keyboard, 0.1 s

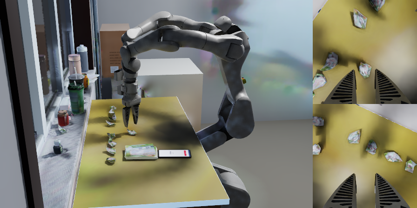R -169 712 1967, -7 100 -5, -53 0 85, 54. L -139 747 1746, -2 100 4, 72 -1 70, 54. Camera 811, 0 34 94, 100 0 0

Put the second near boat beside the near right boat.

R> d2 w1 z2 L> f1 w1
